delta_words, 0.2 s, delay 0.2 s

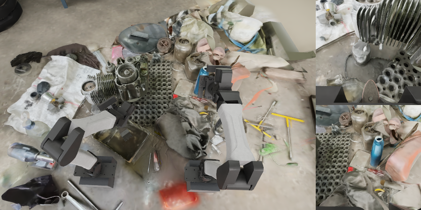R 244 714 471, 2 67 74, 100 0 -3, 73. L -241 908 426, -51 64 58, 77 2 64, 27. Camera 1073, 1 87 49, 100 -1 0

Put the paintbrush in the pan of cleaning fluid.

R right 0 tipaway 0 L left 13 down 54 near 22 tipaway 4 ccw 9 close 27
